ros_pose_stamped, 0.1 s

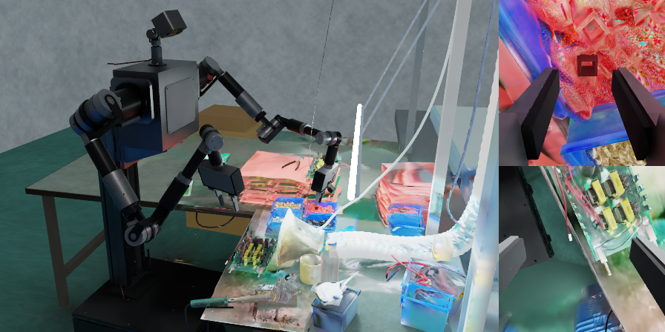R 359 -190 220, 11 29 -95, 94 -33 1, 58. L 572 261 78, -21 4 -98, -18 -98 0, 28. Camera 960 -1611 924, -33 88 -34, 94 35 0
right_pose: {position: {x: 0.3594, y: -0.1896, z: 0.2196}, orientation: {x: -0.805, y: -0.572, z: -0.131, w: 0.089}}
right_gripper: {position: 0.0576}
left_pose: {position: {x: 0.5722, y: 0.2607, z: 0.0781}, orientation: {x: -0.991, y: 0.089, z: 0.104, w: 0.008}}
left_gripper: {position: 0.0280}

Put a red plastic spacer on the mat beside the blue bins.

right_pose: {position: {x: 0.3613, y: -0.1880, z: 0.2211}, orientation: {x: -0.805, y: -0.573, z: -0.130, w: 0.086}}
right_gripper: {position: 0.0582}
left_pose: {position: {x: 0.5681, y: 0.2599, z: 0.0638}, orientation: {x: -0.990, y: 0.089, z: 0.105, w: 0.008}}
left_gripper: {position: 0.0196}
